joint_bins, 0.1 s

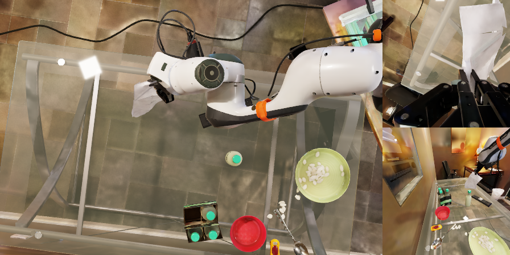R joints 6 35 -26 -92 11 153 -19, 767 -236 218, 40 -25 -88, 6 97 -24, 9. Camera 728 -5 1508, -1 -5 -100, -93 37 -1

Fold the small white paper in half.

139 130 117 130 115 120 137 1
